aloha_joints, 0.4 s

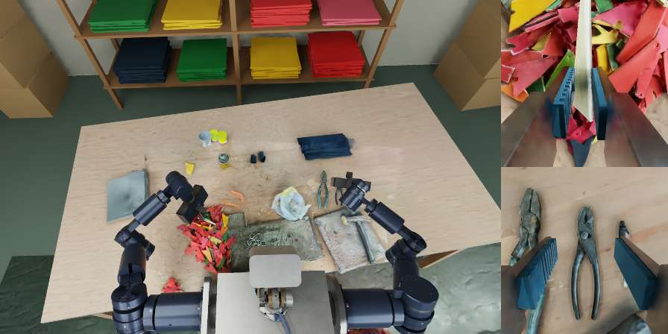R joints 150 -66 27 79 33 -79 -122, 601 -408 103, 53 -9 -84, -18 -98 -1, 43. L joints -137 -71 143 -85 -64 97 64, 436 285 90, -16 -25 -96, -90 43 4, 13. Camera -98 41 1363, 54 1 -84, -2 -100 -2
[-2.384, -1.246, 2.496, -1.488, -1.108, 1.701, 1.123, 0.14, 2.620, -1.151, 0.475, 1.382, 0.585, -1.384, -2.134, 0.47]

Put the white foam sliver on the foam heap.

[-2.293, -1.207, 2.550, -1.687, -0.995, 1.687, 1.024, 0.08, 2.620, -1.151, 0.475, 1.382, 0.585, -1.384, -2.134, 0.46]
